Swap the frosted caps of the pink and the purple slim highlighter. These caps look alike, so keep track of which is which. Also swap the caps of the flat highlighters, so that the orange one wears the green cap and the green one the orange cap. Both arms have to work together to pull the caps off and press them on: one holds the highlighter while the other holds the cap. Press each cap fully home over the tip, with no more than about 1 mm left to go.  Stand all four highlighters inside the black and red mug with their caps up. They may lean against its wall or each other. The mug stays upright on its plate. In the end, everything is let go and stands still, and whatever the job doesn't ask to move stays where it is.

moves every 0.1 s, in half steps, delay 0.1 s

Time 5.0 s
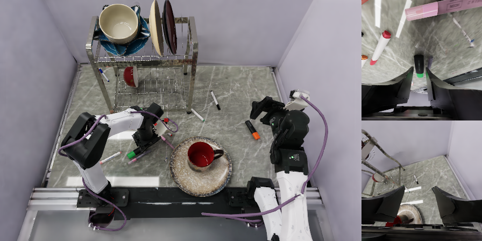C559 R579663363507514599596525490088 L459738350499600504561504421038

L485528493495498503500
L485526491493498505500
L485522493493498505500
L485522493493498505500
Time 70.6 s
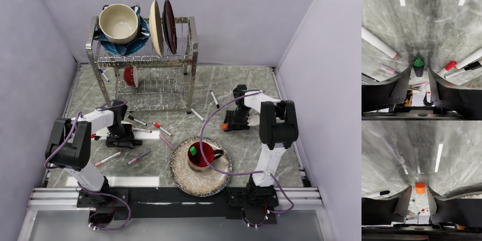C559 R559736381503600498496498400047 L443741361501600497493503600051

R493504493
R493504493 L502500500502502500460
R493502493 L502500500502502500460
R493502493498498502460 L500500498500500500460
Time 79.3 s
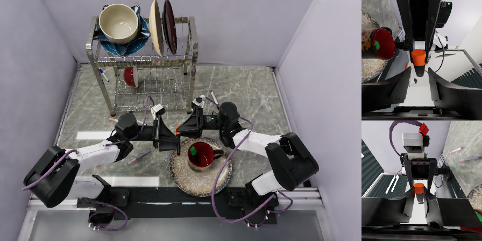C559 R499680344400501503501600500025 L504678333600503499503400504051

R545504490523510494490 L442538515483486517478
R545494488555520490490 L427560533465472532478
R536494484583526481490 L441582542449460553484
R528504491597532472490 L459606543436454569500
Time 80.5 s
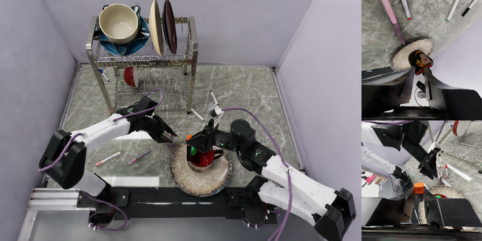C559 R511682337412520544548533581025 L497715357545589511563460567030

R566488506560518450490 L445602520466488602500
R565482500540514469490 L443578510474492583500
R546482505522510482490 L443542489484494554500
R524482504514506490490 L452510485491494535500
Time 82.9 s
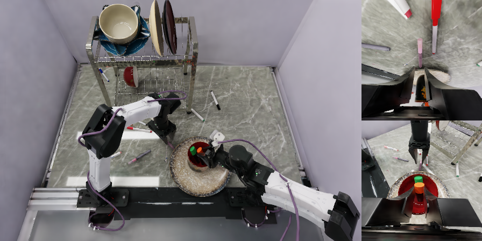C559 R522708337422525557559499581025 L489731360498600497568504573030

R498496498
hold
hold
hold
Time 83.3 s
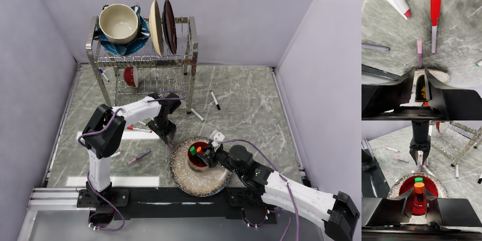C559 R521707337421524557558499581025 L489731361498600497568504573030

hold
hold
hold
hold
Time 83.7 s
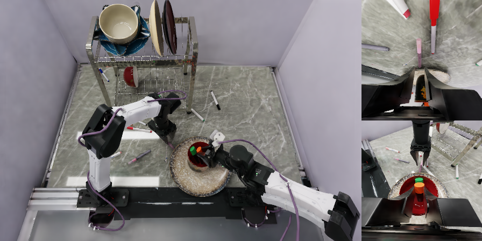C559 R521707337421523557558499581025 L489731361498600497568503573030

R500504500
R500504500
hold
R500504500498502500514
R500504500498502500512
R500504500498500500511
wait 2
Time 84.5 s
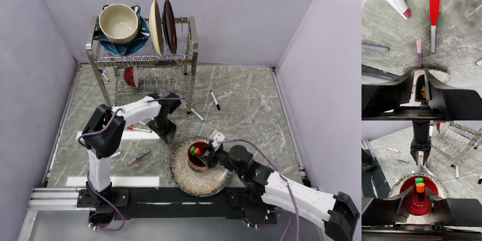C559 R521707337421524556558499582036 L489731361498600497568503573030

hold
R500470500 L503514493
R500444500 L506526489
R500426500 L509534485
R498408502 L508536489
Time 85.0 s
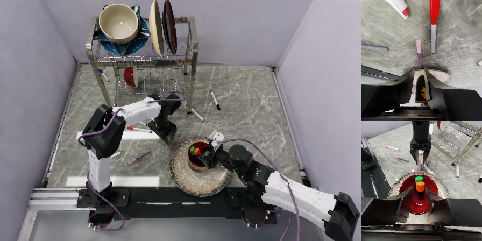C559 R521704337421525556558499582036 L490733359498600497569503572030

R500420502 L505534495
R502440498 L502534500
R504450499 L500534500
R502454498 L500534500498494502500
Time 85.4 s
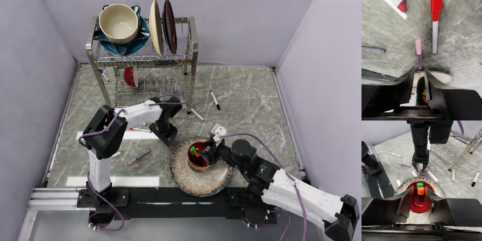C559 R521696337421524556558499582036 L491735359500600499570501572030

R502456500 L498534498497494504500
R502458500 L497536495495494503500
R502458500 L497536495495496505500
R500462500 L497534495495496505500
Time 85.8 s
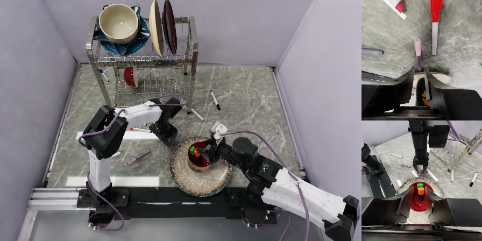C559 R521693337421525556558499582036 L491736359500600499569500572030

R500466500 L497536495495496505500
R500472502 L495540495493496505500
R502474502 L493538493493496507500
R500472502 L493536493493496507500
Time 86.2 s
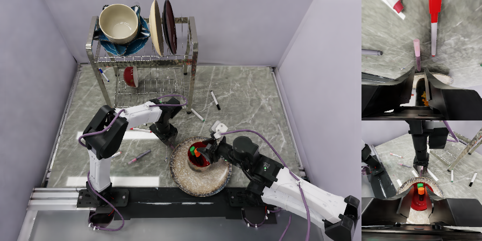C559 R521692337421526556558499582036 L491736359501600500569499572030

R500470502 L493536493493496507500
R498472502 L493534493493496507500
R498482500 L491534492493496507500
R500496500 L491530492493496507500
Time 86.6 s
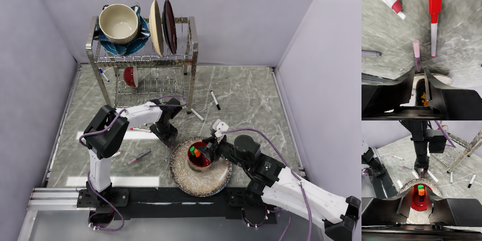C559 R521688337420523556557499582036 L491739359500600499569501572030

L495518495495498505500
L498504500
hold
hold
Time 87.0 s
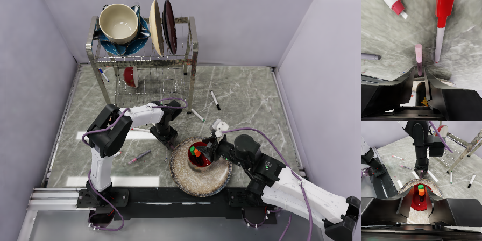C559 R521689336421524556557499582036 L490741359499600497569503573030

hold
L500500502500498500470
L500500502500498500470
L498500500500500502481
L496500497500500502491
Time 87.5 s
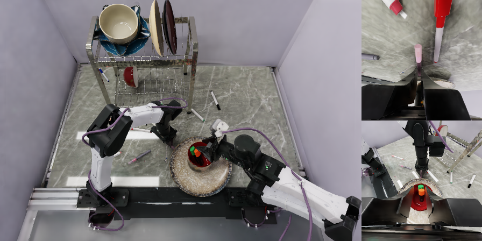C559 R521689336421524556557499582036 L491741359499600498568502573010

L496500497500500502491
L496500499500500502491
L479496514
L461492531
R499496506493500507500 L461476531
R498494512483498515500 L468460529
R494488521461494535500 L483420513510504481491
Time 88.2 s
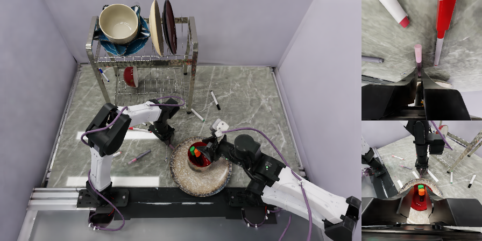C559 R522689337421525556558502581036 L486740362498600496566504575010

R486480522441488552500 L496384499517504463491
R477472516424478567500 L502358480531506435491
R467468504416468576500 L510344478541506410491
R461464493410460577500 L522356472548512397491
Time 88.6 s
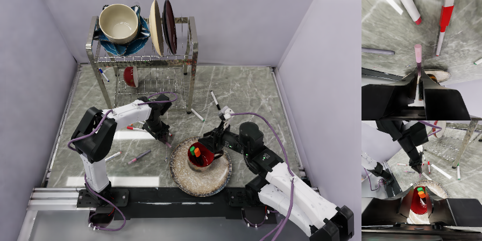C559 R522689346417522551556541572036 L484726357516599503565487575010

R460462486406454576500 L536372472551520392491
R463464483402450567500 L545382476555528390491
R466462483401448561500 L548378474562536390491
R466460483401450548500 L548368472568542391491
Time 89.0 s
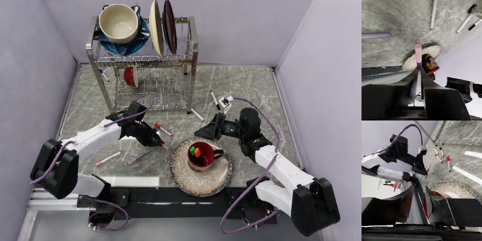C559 R517689349405514529526587543036 L485714349558580516552449568010

R466448483407450541500 L545354468575548392491
R468442484429458531500 L546342460583556396491
R473450483447464522500 L544336451586560400491
R484464479471476513500 L561336446587560409491
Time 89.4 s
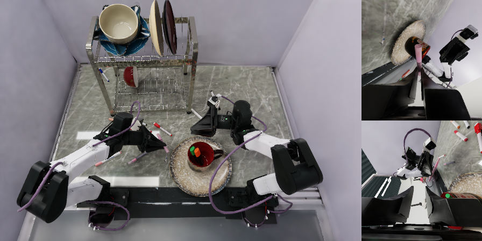C559 R513685351400505508505600504036 L490700342589543518532416544010

R488472475486482508500 L574338441587558417491
R494480480495490505500 L576370453571544438491
R495486485497492504500 L568402464555530456491
R494490487500494502500 L538424481540516469490
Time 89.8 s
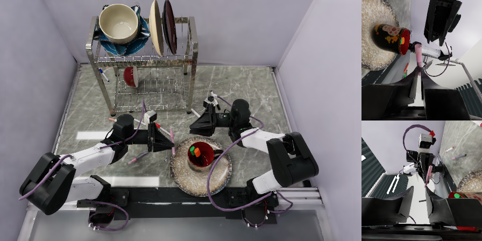C559 R512682349400502503502600498036 L501687335599514504513403518010

R494494489 L517434497533506476491
R496496491 L507440505528500481490
R499496496 L505448507526500482491
L505452505523500486491
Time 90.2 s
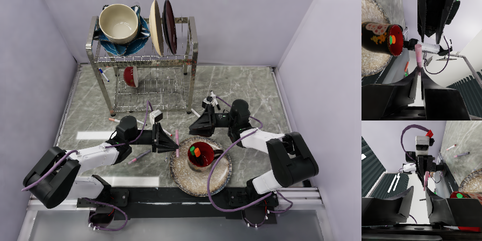C559 R511682348400502500502600498036 L503684333599510502510401514010

L503454505523500486491
L504458503521500488491
L502468500516500489490
L500480498512500492491
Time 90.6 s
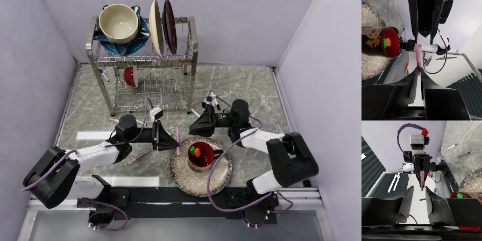C559 R511682348400501500501600498036 L503680334600506503505400507010

L498486498507500495491
L498492498
hold
hold
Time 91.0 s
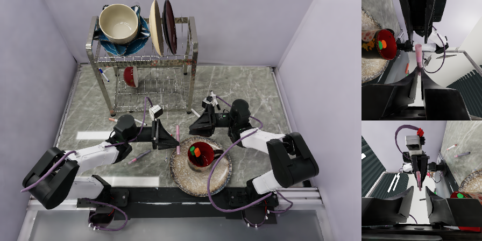C559 R511681348400501500501600498036 L503678334600503503503400503010

L500506500
L500506500
L500506500
L500506500
L500506500
L500506500
L500506500
L500506500
L500506500
L500506500
L500506500
L500506500
L500504500
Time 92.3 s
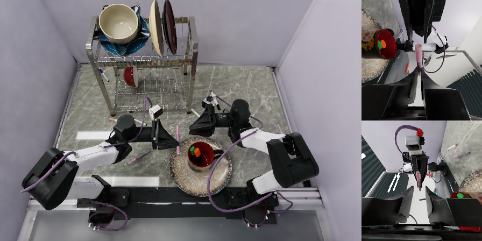C559 R511681348400501500501600498036 L503678334600503503503400504010

L500504500
R482494499
R466488496
R442488495
R427494498
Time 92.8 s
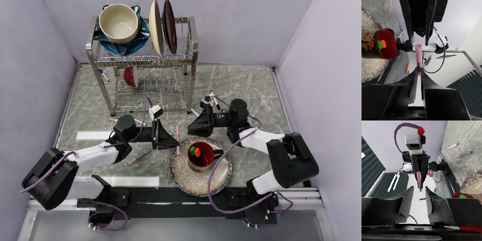C559 R507680346400501498501600499036 L503678334600503503503400504010

R442500507498506500500
R461510515496508499500
R482516519494510497500
R491514517496510497500
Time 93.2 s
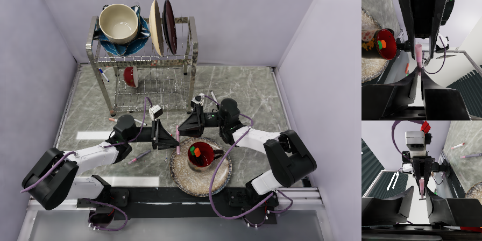C559 R500679346400501497501600500036 L503678334600503503503400504010

R494510511496506499500
R494510509
R495508507
R495508507
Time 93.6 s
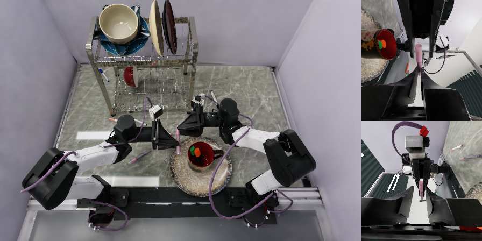C559 R500679346400501499501600499036 L503678334600503503503400504010

R497508506500502500463
R497502504500502500463
R500500502502502500476
R500498502502500500490
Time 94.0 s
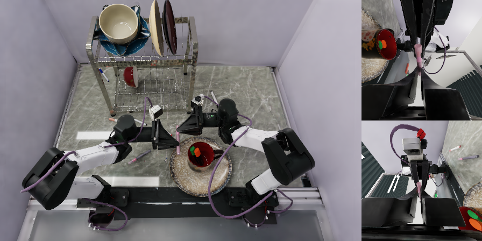C559 R500680347400502500502600498010 L503678334600503503503400504010

R500498502502500500490
R500498500502500500490
R501498515502508500490 L499502485500508500490
R503496529502514500490 L497502473500514500491
R502496543502520500490 L495502460500520500491
R504496556502526500490 L494504448500526500490
R502496564502530500490 L494504438500530500490
R503494570502534500490 L493502431500534500490
R504492576504536503490 L492502425500536500490
R504490576504536503490 L492500425500536500490
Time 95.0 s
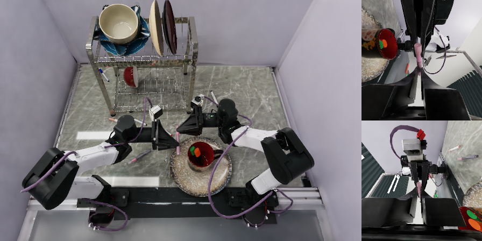C559 R500681347400502500502600497010 L503679334600504503504400505010

R505490582504540503490 L491500421500540500490
R506486589504542503490 L491498417500542500490
R505486570504534503490 L490496433500534500490
R506492544502522500490 L490494457502522498491
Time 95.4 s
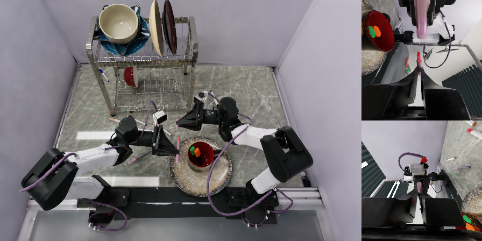C559 R499680356401501516501600499010 L503680324599504488505400506010

R508500532500514500490 L490492468503516496491
R508500524500510500490 L493492474505512497491
R509500518498506500490 L494492480505510497491
R508500514 L495488485505508497491
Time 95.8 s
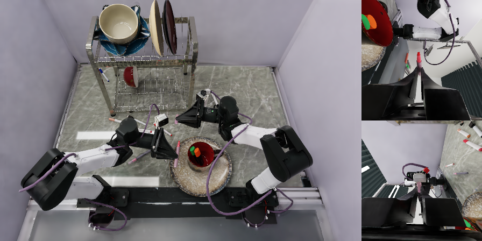C559 R499680359402502521501600499010 L502680322598505483506400506010

R508498510 L494488487505506497491
R508498510 L494488489505506497491
R508498510 L494488489505506497491
R507500507 L496490491505504497491
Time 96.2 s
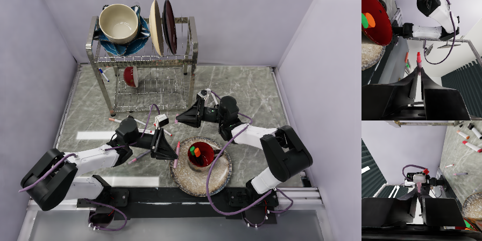C559 R499680360402501522501600499010 L502680321598504482505400505010

R504500503 L497494493
hold
hold
hold
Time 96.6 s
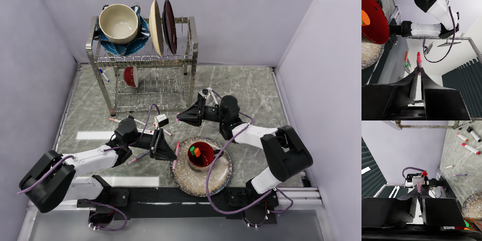C559 R500679360403501523501600499010 L502679320598503480504400504010

hold
R515504495 L485502505
R530504493500500498490 L470502509500498502491
R569520489501514486490 L441534519496482522491
R604536479501524474490 L421564530491468539491
R628566469500536449490 L423600530491460568491
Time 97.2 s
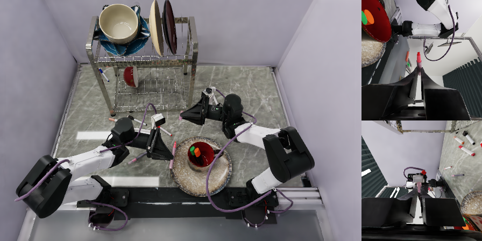C559 R508679362405504530504600499010 L496679322599508487508400502010

R634596470497542430490 L436630525487460589491
R627630475487540410490 L453646524488466608491
R622662478477536396490 L454648526493472623491
R620666480467524386490 L450644519502486629491
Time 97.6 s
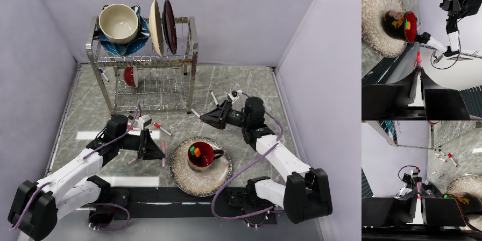C559 R526685360419530551534594498010 L490693327591542503542409507010

R623650476467512382490 L444642514504498631491
R626636471464496381490 L439634513508508628491
R631632464459486382490 L438620517511518624491
R634628458450472387490 L439614521514528619491
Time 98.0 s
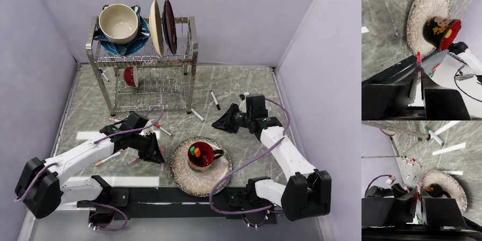C559 R541701362449572547575564483010 L487713327553585500585447501010

R639622455445462392490 L439612523513534614491
R636624457441452403490 L443610522511532594491
R633628456439446413490 L448602519508526575491
R606620457449452435490 L458578518508516546491
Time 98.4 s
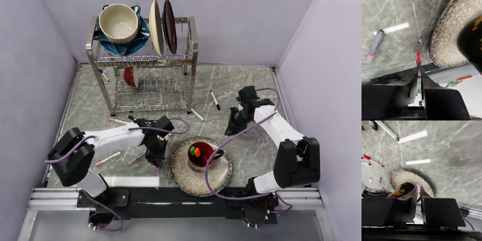C559 R558719360483597518597520487010 L481732328509600497598491483010

R578606462462460454490 L472556519509508528491
R550574473481474474490 L484536519510502514491
R530558479491482484490 L489528514508500510491
R520544479494490491490 L488524508504500509491
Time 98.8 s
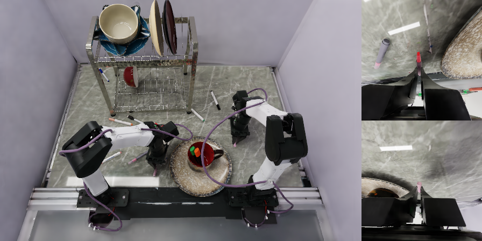C559 R566731359497600503600503500010 L479738329501600499598499479010

R515538474493492493490 L487520504502498509491
R513528474491494494490 L487516504500498508491
R513522472491496494490 L485514501500498510491
R512520470491496494490 L485512501500498510491
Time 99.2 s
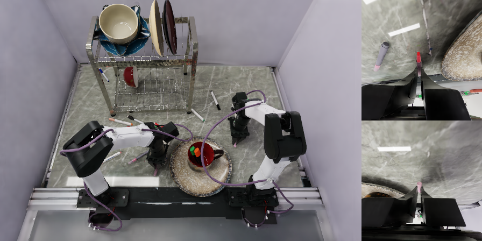C559 R566734359498600504600502501010 L479739329501600500598499479010

R512518468491496494490 L485512501500498510491
R512518468489496494490 L485512501500498508491
R511516465489496494490 L490508500501498506491
R510514469491496494490 L492504500
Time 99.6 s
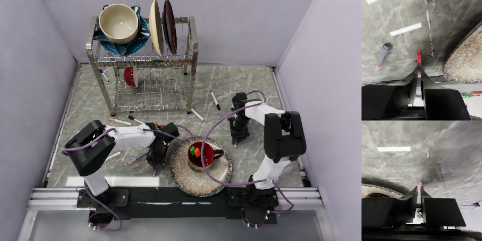C559 R567735358499600503600501502010 L478740330498600500598502479010

R506508479493498497490 L496500501
R504504489
R501500494
R501500494
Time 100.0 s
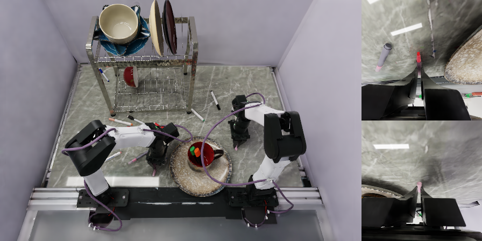C559 R568736356501600501600499503010 L478740330497600501598503479010

R501500494
R501500496
R501500496
R501500496
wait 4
R498500498498500500516 L500500500500500500517
R498502498500500500516 L500500500500500500517
R498500500500500500514 L500500500500500500515
hold
R499498508 L503500496
